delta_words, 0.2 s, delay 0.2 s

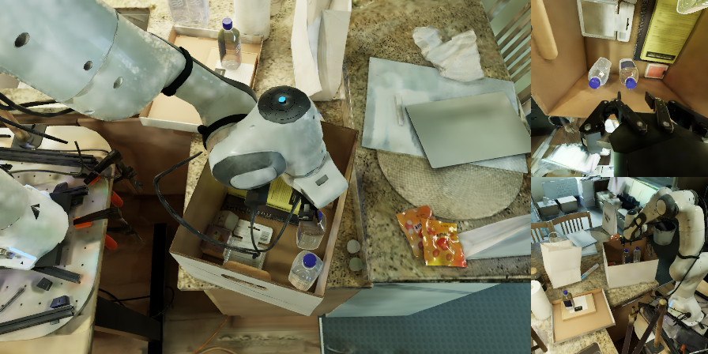R 112 738 298, 25 97 -5, 18 0 98, 58. Camera 976, 1 89 45, 100 -1 0

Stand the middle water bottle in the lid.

R right 5 down 35 away 3 tipaway 0 close 1
